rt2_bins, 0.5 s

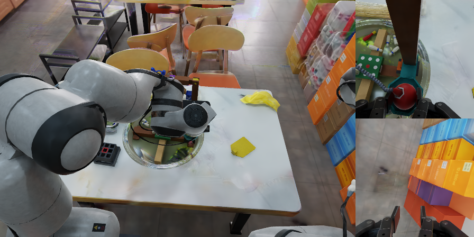R 413 -620 383, 8 -48 -87, 27 -83 48, 37. L 473 -14 145, 50 1 -87, 2 -100 0, 40. Camera -120 -2 952, 63 5 -78, 8 -100 0

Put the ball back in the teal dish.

0 128 128 128 128 128 128 150 128 128 128 128 128 128 103
